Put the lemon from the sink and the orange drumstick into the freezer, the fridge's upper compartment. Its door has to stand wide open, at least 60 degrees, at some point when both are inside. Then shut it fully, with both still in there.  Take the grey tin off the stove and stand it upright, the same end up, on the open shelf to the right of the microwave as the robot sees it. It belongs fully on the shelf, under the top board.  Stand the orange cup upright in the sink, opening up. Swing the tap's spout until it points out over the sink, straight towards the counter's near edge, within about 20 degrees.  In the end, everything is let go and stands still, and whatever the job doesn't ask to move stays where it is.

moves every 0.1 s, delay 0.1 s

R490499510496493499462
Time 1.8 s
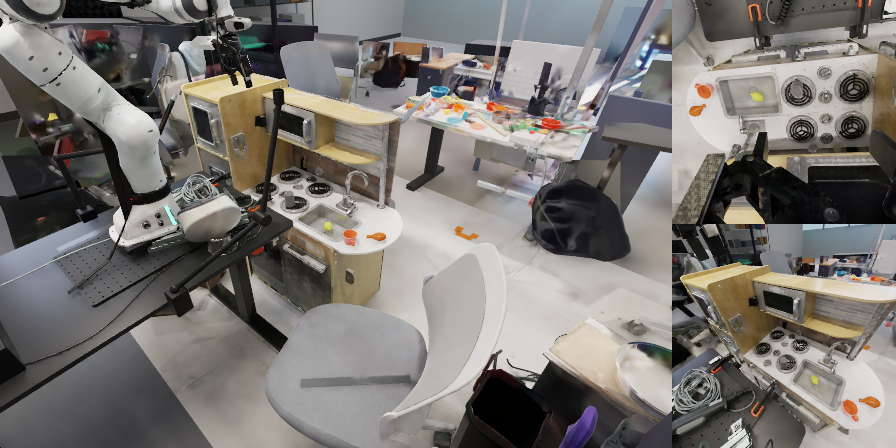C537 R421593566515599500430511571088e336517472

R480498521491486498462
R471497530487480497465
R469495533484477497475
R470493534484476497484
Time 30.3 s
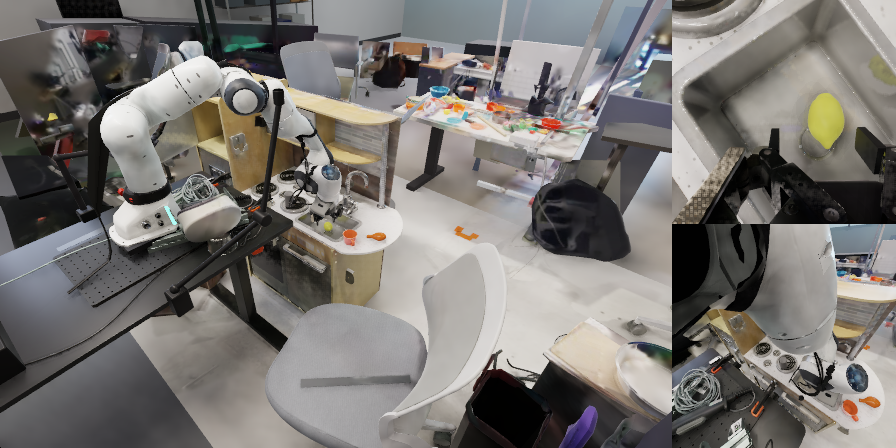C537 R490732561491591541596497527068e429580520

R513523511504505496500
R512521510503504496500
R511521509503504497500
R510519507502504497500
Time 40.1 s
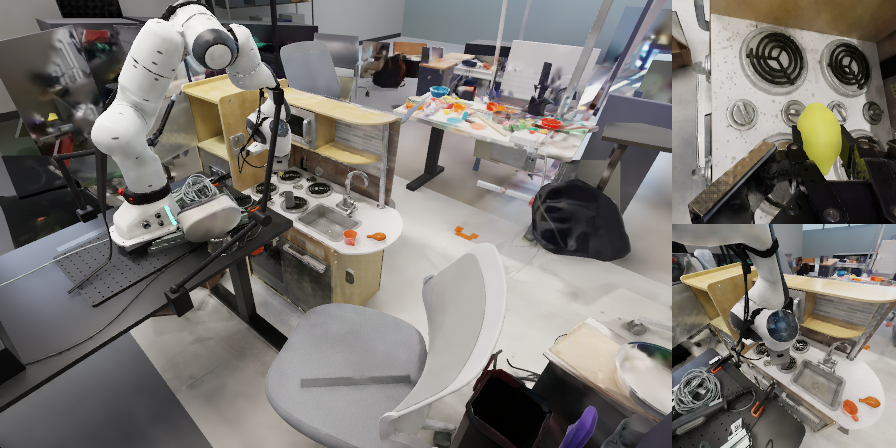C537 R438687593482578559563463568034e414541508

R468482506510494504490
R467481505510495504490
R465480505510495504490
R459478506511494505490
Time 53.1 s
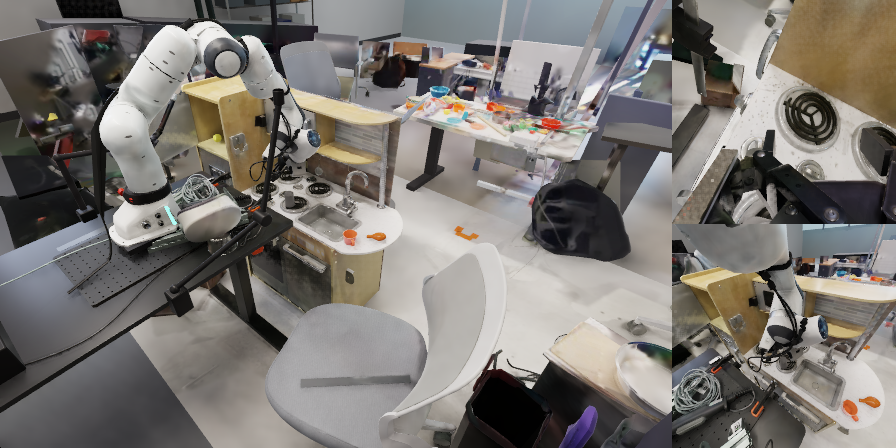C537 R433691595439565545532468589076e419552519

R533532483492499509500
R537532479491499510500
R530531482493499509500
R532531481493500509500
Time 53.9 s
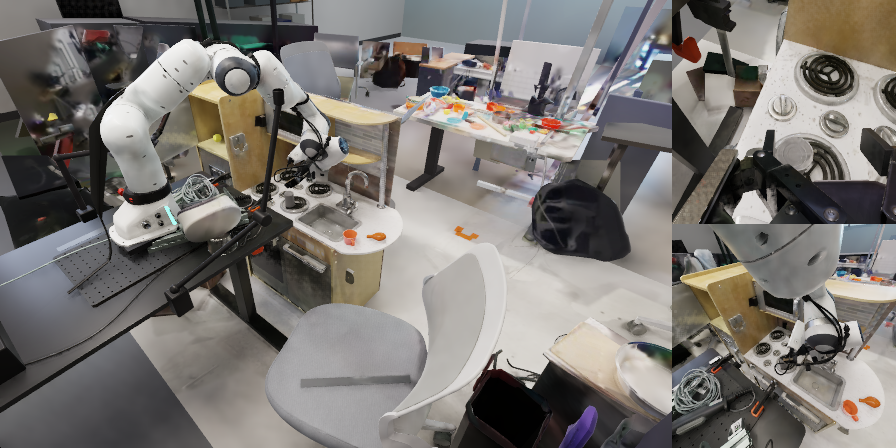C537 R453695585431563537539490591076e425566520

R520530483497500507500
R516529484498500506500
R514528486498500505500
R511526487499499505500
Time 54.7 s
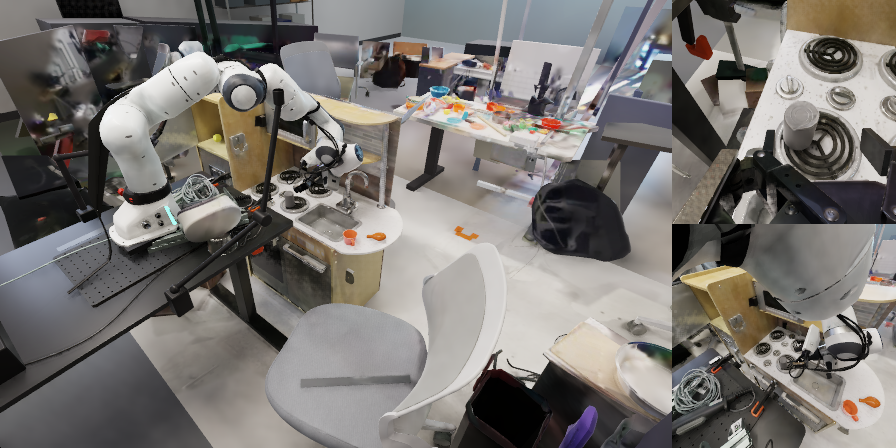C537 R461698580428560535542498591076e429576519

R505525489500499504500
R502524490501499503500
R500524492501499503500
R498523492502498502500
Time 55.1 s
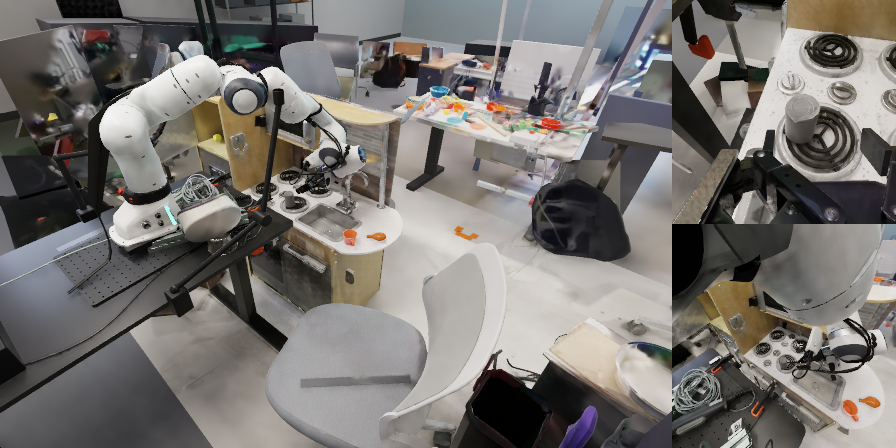C537 R463698579427560534543500590076e430578519

R498522493502498502500
R497522493502498502500
R497521494502498502500
R496517496502499502500
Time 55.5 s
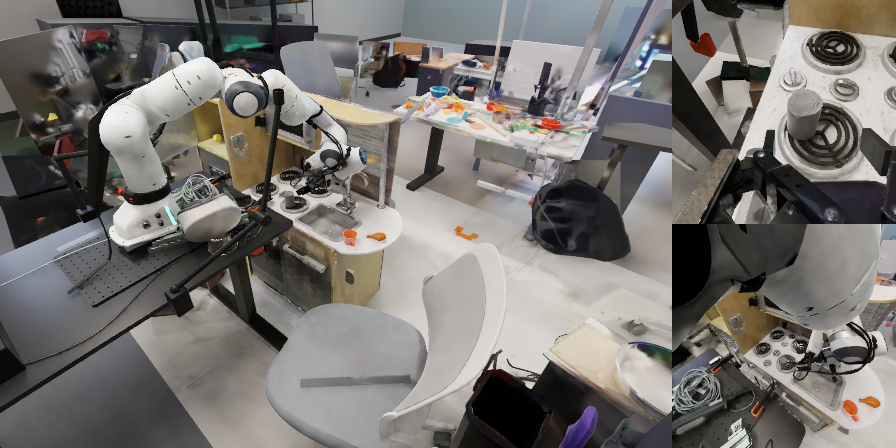C537 R464700577427559533542501591076e430581518

R497512498
R498505501
hold
R500497502
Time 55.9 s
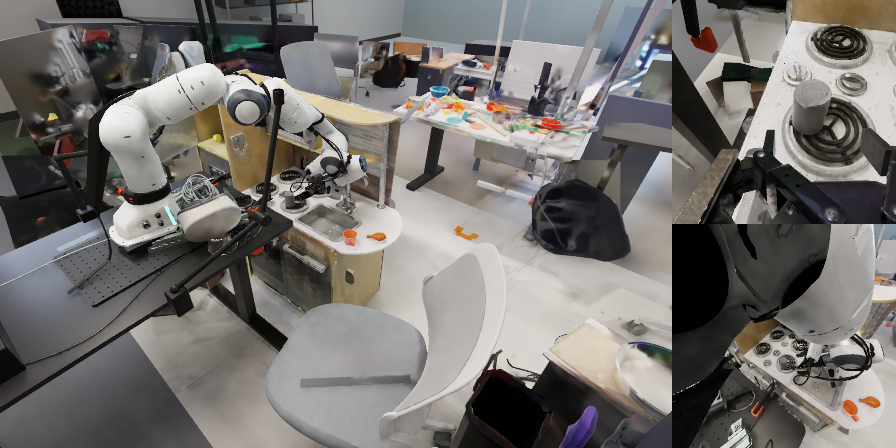C537 R463705576426558534542501591076e431585518

R499496501
R499497499
R498498498
R498498498
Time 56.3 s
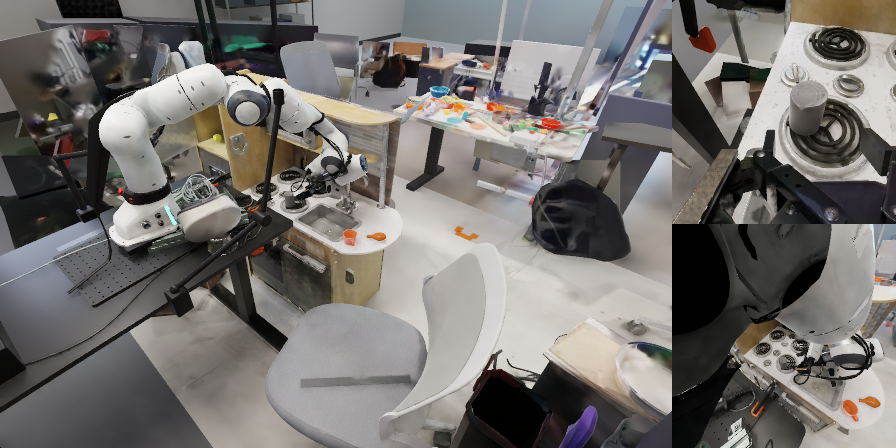C537 R463704577426557534542500591076e431585518

R498498498
R498498498
R498498498
R498498498
R498498498
R499499498
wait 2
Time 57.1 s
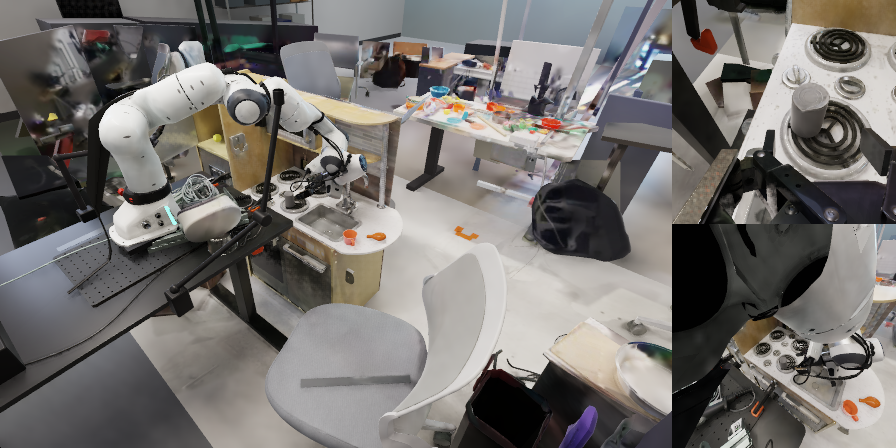C537 R463704577425557534542500591076e431585518

hold
hold
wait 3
R491510507500502500500
R481518513501504500500
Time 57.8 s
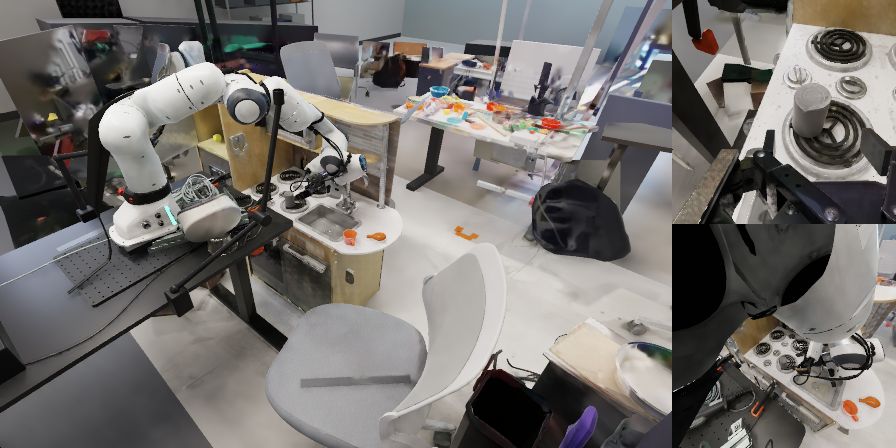C537 R462704576425557534542500591076e431584518

R473524518501506500500
R470524522501507501500
R476517520501507501500
R482513518502507501500
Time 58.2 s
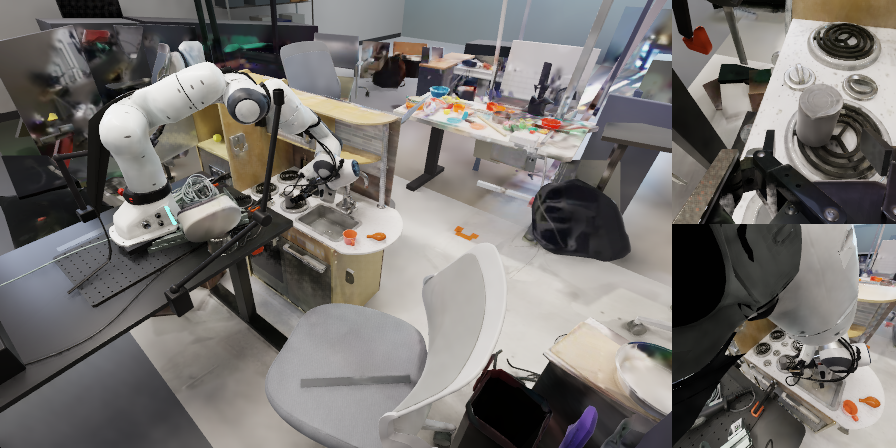C537 R455711579426557535544501590076e431584519

R487509517502508500500
R489507516502508500500
R493504513502506500500
R493502513502506500500
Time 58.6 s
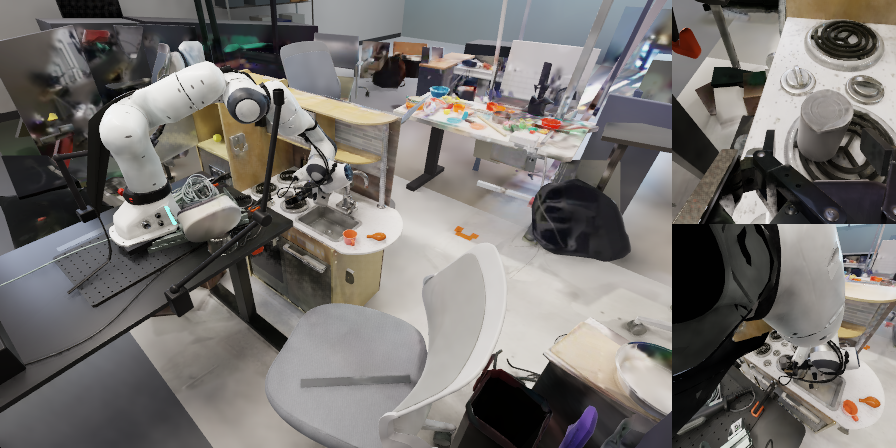C537 R451715581427557538548502588076e430584520

R495502513502506500500
R494502514501506500500
R495502513501506500500
R495503513501506499500
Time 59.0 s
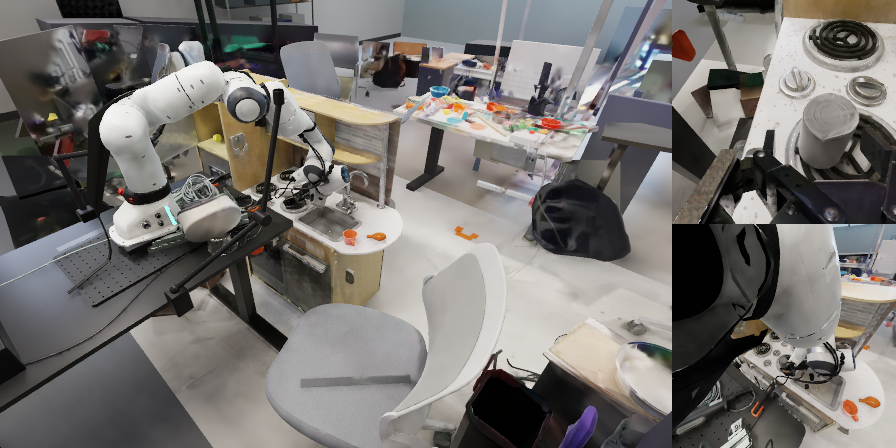C537 R449716582428557540550502587076e430583520

R495503514501507499500
R496502513501506499500
R497500512501505500500
R499499510501504500500
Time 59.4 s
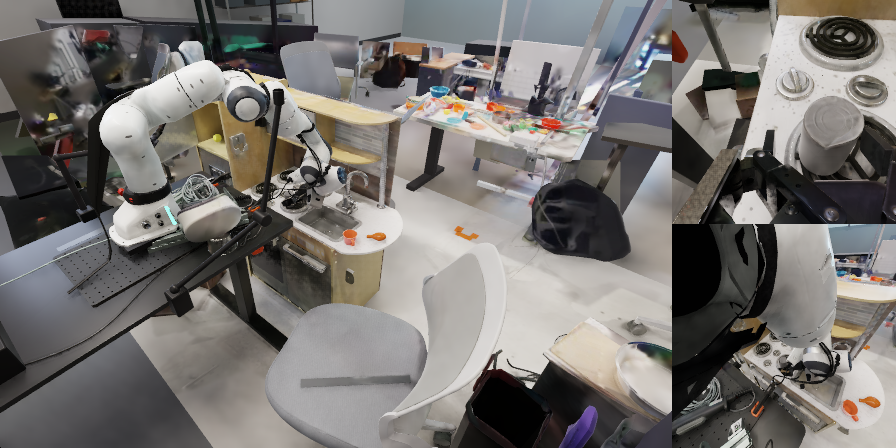C537 R447718583430558542552502585076e430583521

R501498510502504500500
R501498510502504500500
R501498510502504500500
R501498508501503500500
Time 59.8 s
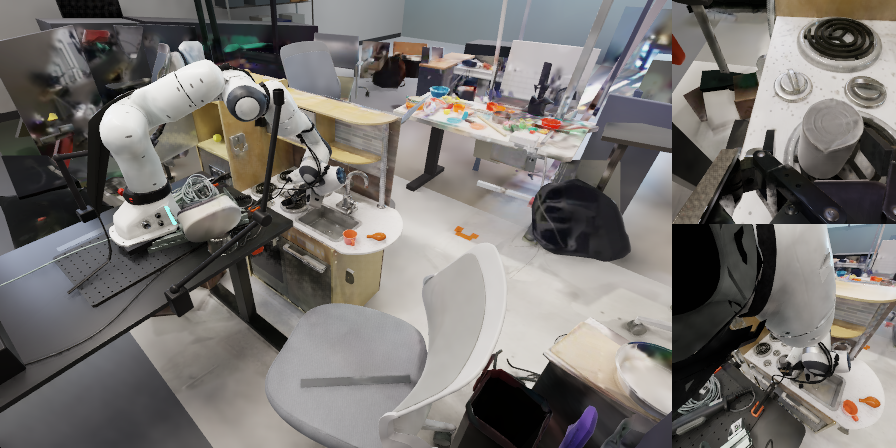C537 R447717584431558543554501584076e430582521

R500499505
R500499503
R500500501
hold
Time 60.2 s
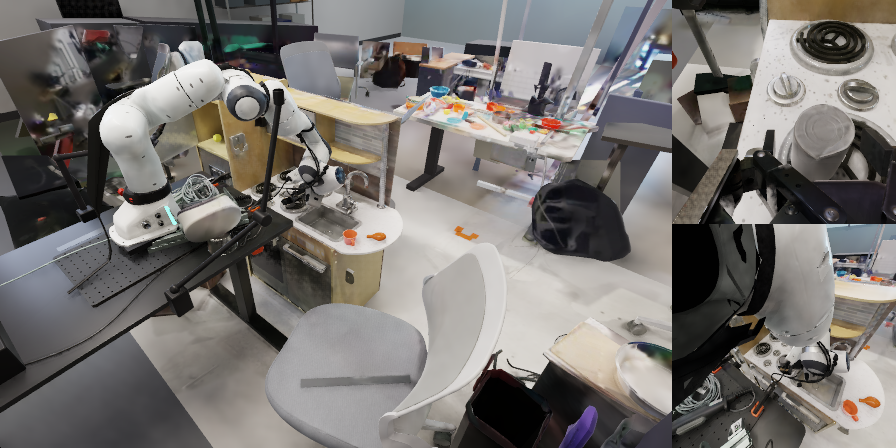C537 R447717586432557545555501583076e430582521

hold
hold
R500501500500500500460
R500501500500500500460
R500500500500500500460
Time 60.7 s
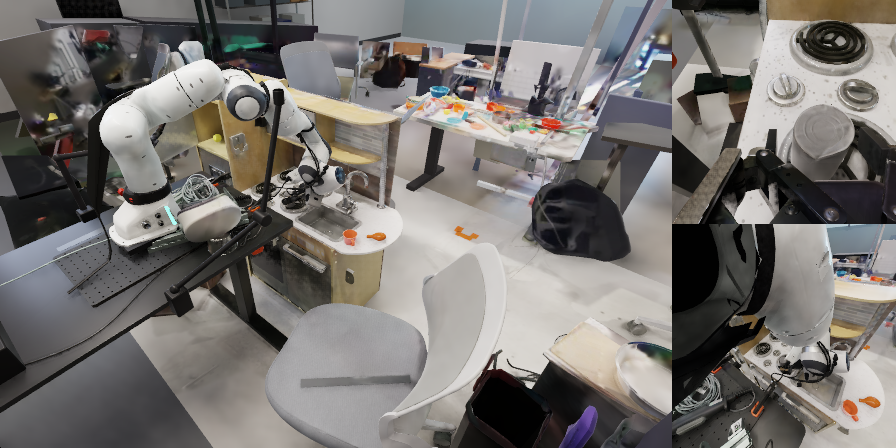C537 R447717586432557545555501583063e430582521

R500500500500500500460
R500500500500500500460
R500500500500500500460
R500500500500500500462
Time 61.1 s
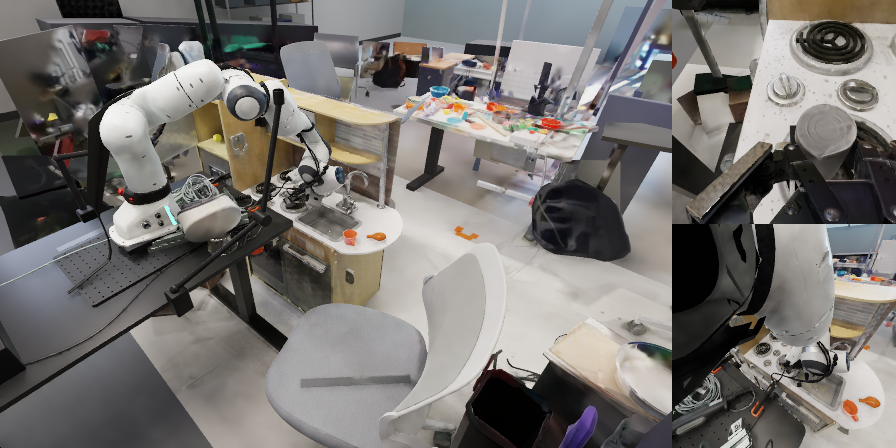C537 R447717586432557545555501583038e430582521

R500501500500500500462
R500501500500500500462
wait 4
R501496500498503500490
R501491500497506499490
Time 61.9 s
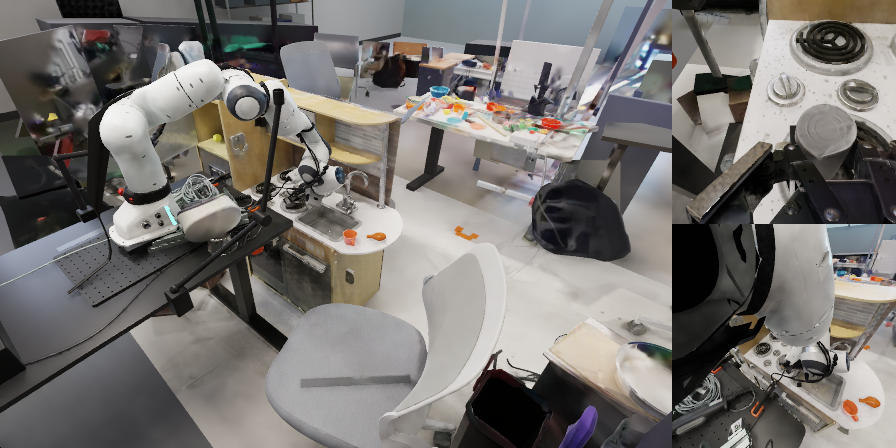C537 R447717586432557545556501583038e430582521

R501484500495509499490
R500476501495510499490
R499468502494510500490
R498463503494510500490
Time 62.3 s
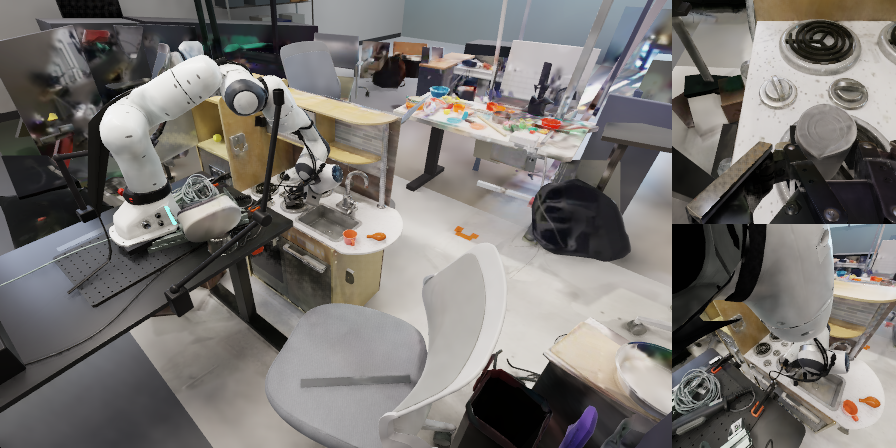C537 R448713587437560550563501578038e428576521

R497470502495507501490
R496479500496505501490
R496489499497503501490
R497495499497502501490
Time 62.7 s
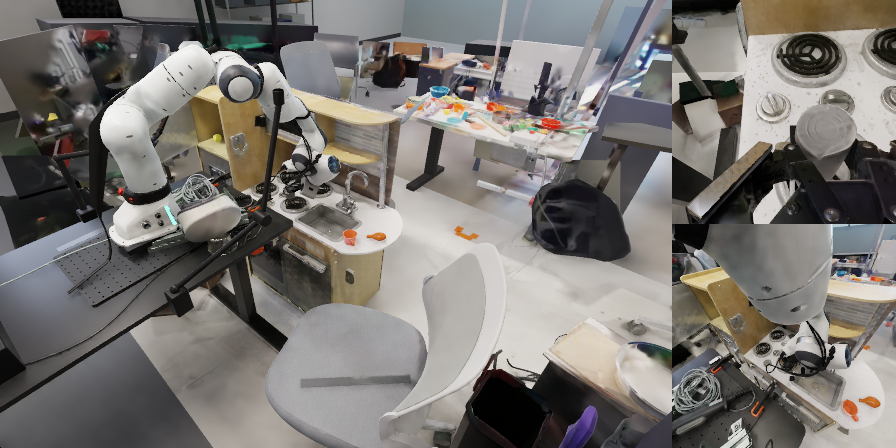C537 R448707587440561551566502575038e426569520

R498498499498502501490
R499498500
R500497501
R501497502
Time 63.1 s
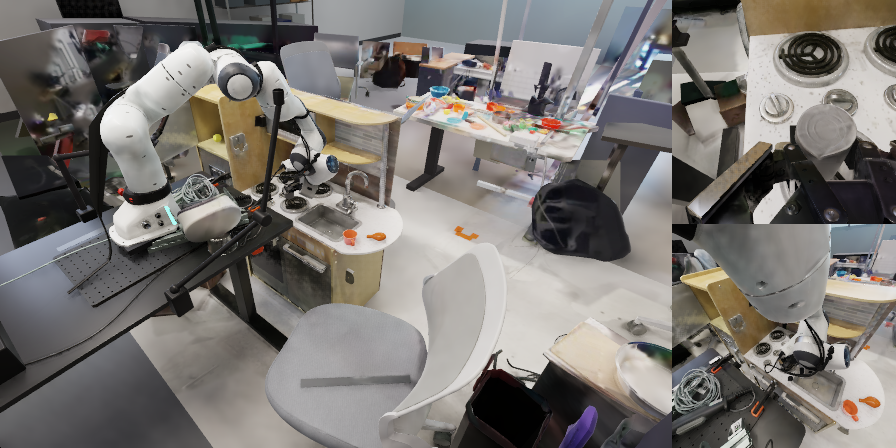C537 R447707587440562551567504574038e426568520

R501497502
hold
hold
hold
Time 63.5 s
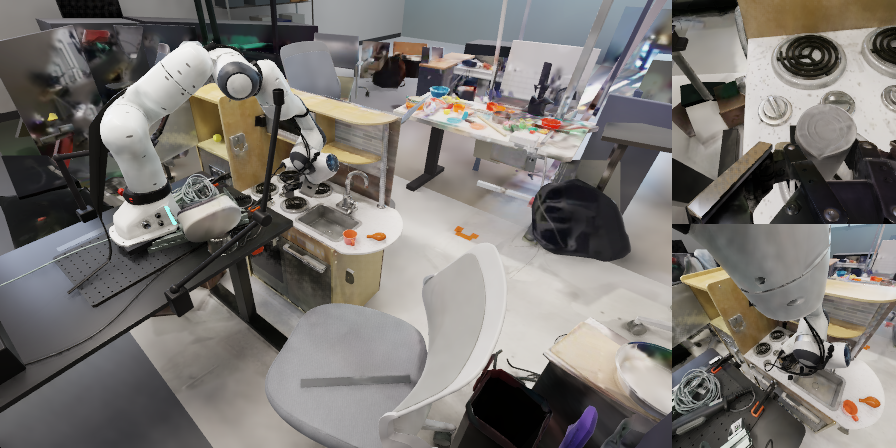C537 R447706587440562551568504573038e426567520

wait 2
R510482502500507499490
R520464504499515498490
R527447504499522497490
R530436501499525497490
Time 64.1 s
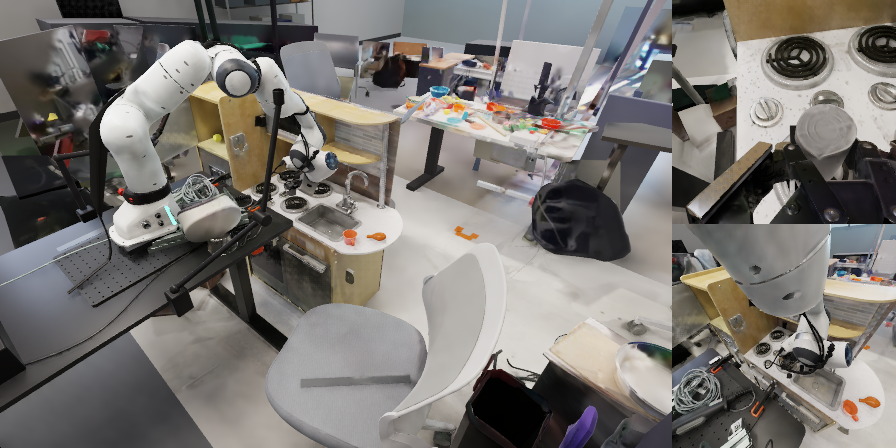C537 R451702589446563556574504567038e424563519

R529433499499526497490
R528435498500526498490
R529440498501526498490
R530444499501525498490
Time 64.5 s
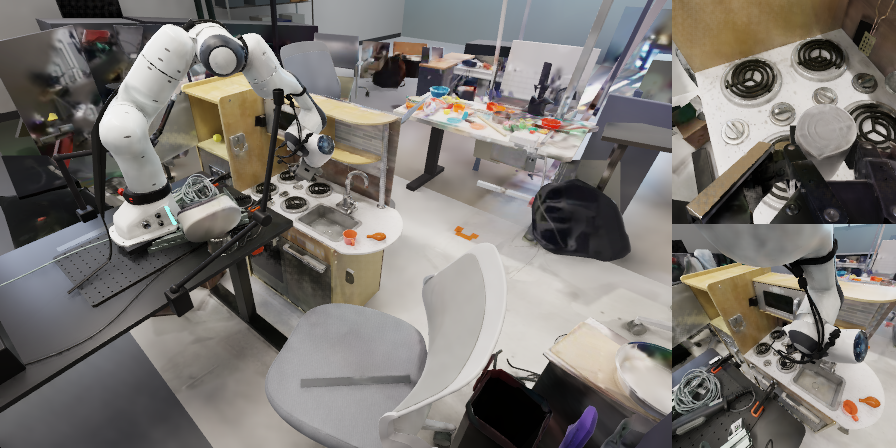C537 R462684591465565568589501545038e418549515

R532449500502525499490
R534451502502526499490
R536455504503526499490
R538458505504526499490
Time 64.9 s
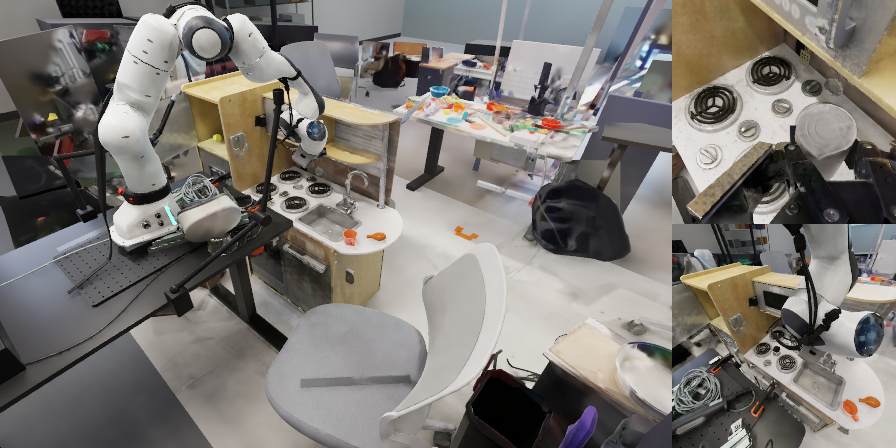C537 R475667591489564576599498516038e411538511

R539464508504525499490
R541469509505524499490
R531479508504517500490
R535484511504518500490
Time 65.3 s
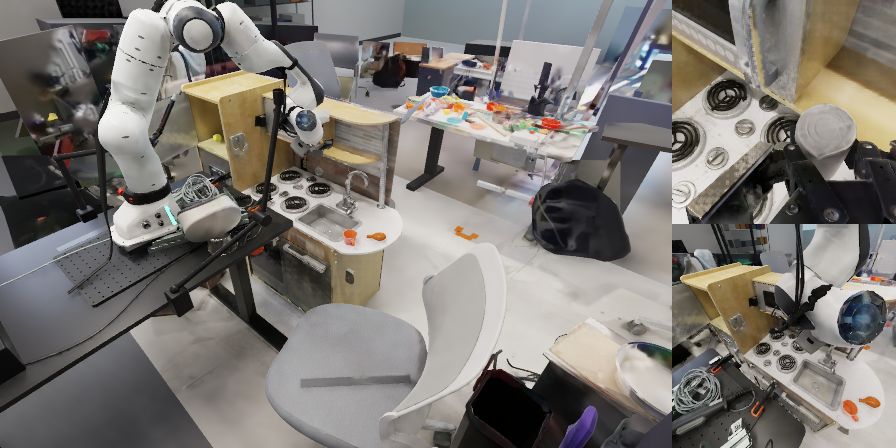C537 R484659593507562578600497493038e407535510

R542487514505520500490
R536490514504516499490
R539496517504516499490
R542502518504517499490
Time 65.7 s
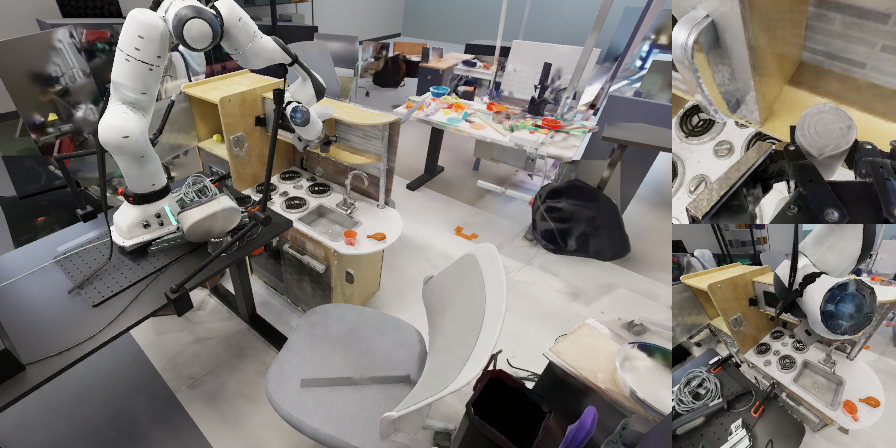C537 R492654594522560577597498475038e406534511

R537505517503514499490
R537510516503513499490
R536513513502512498490
R533512511502511498490
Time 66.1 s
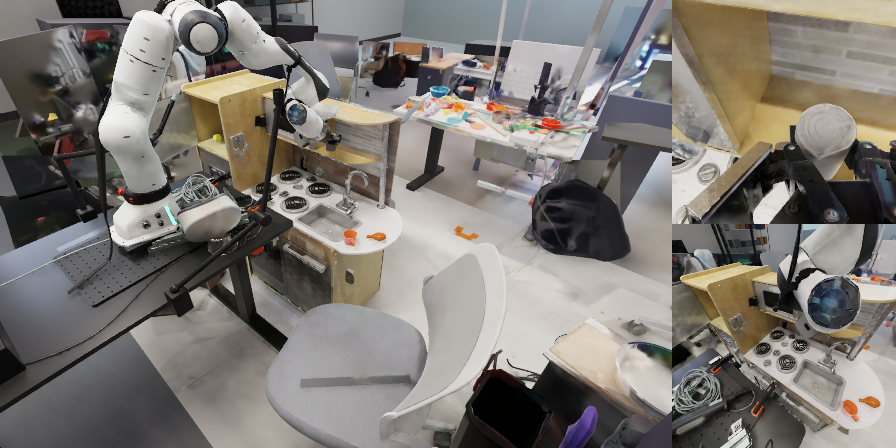C537 R499654597533558574591501459038e408537513

R530513509502509498490
R527513507501508498490
R525512506501507497490
R523511505500506497490
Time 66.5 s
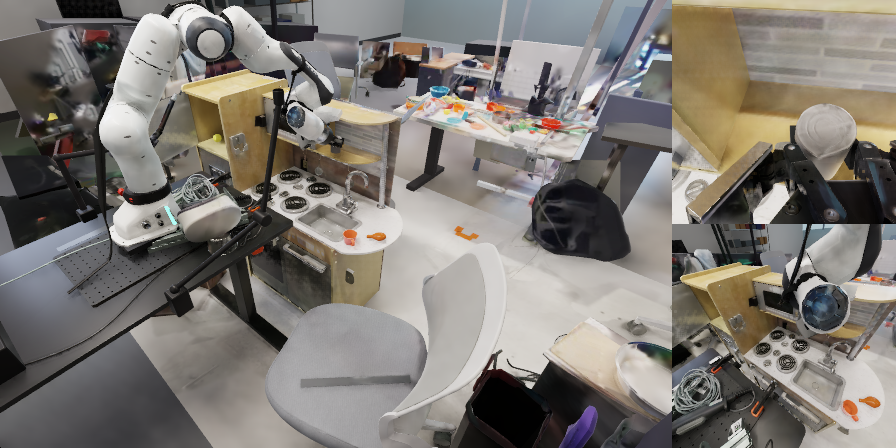C537 R504657597540557571586503450038e411540515

R522510505500505497490
R521510504500505497490
R521511503500505497490
R520511503500505497490
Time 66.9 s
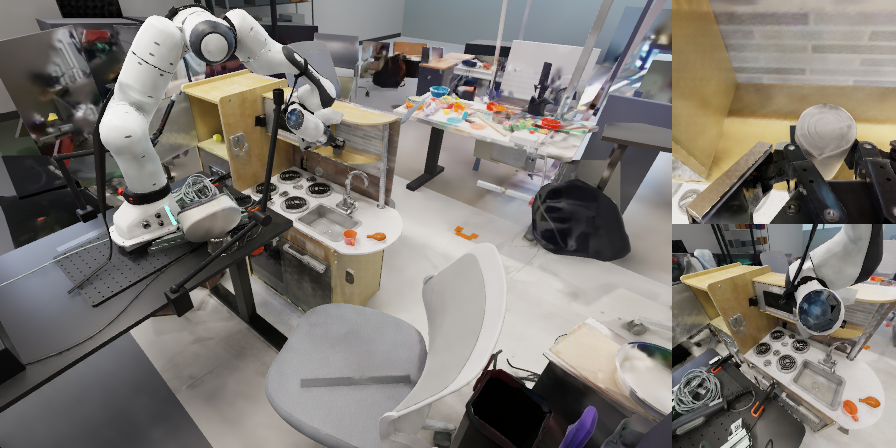C537 R506658597544557569583504444038e412542516

R519509503499503497490
R517506504499501497490
R516504505499500496490
R514505505499500497490
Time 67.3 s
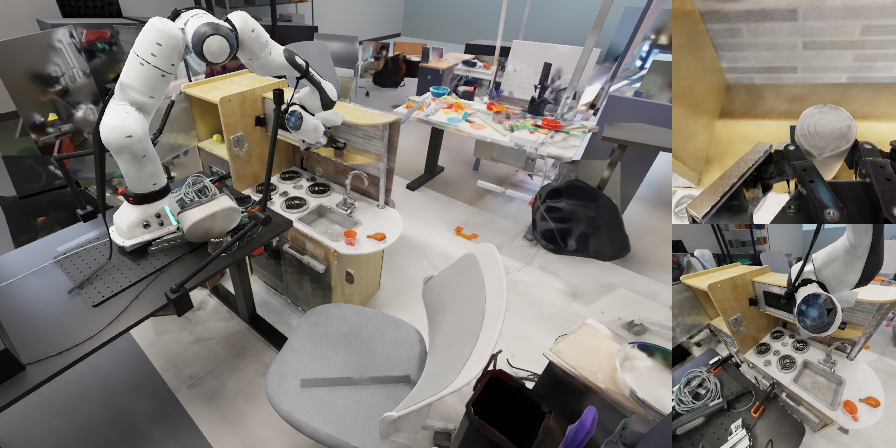C537 R507660597546557568581504441038e413543517

R514505505499500497490
R513505505499500497490
R512505504499500497490
R509504503
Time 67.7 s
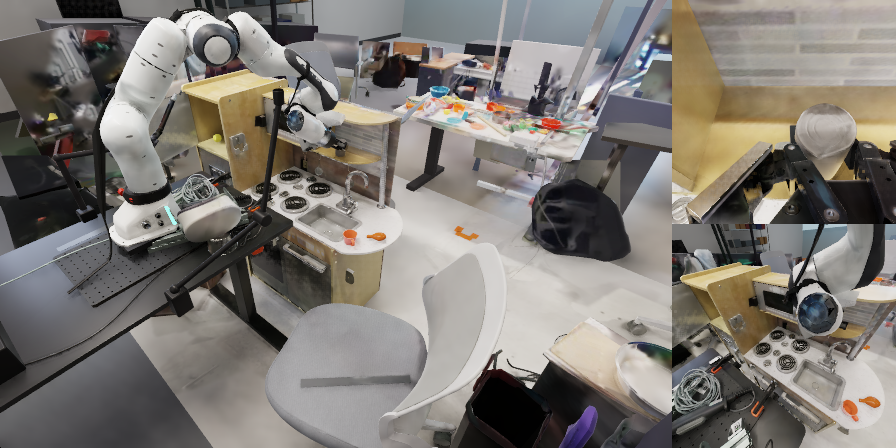C537 R510660598547556568581502441038e413544517

R505504501
R502504500
R499504498
R498504498
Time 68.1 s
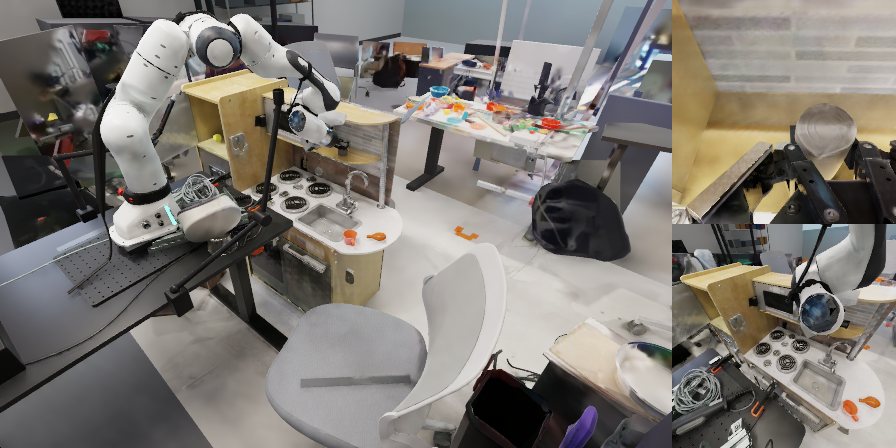C537 R511660598548556568581501441038e414546518

R497504498
R497504498
R497504498500500501528
R497504498500500501528
R497504497500500501528
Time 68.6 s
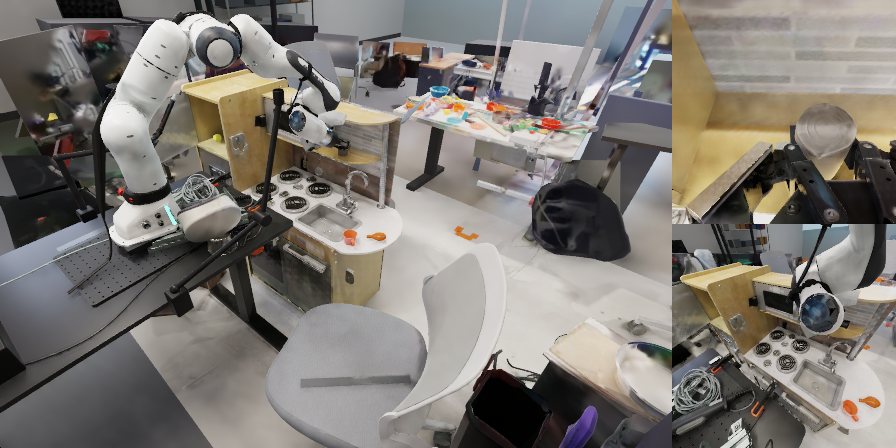C537 R511660598548556567581501441042e414546518

R498501499500500500521
R500495500501500499512
R501491501
R501491502
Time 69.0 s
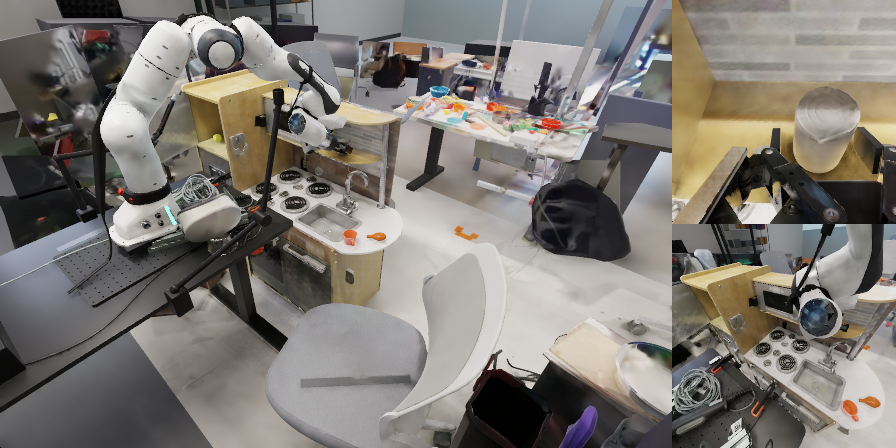C537 R511663597548557567581501441066e415547518

R500492501
R499493501
R498494500
R497496500
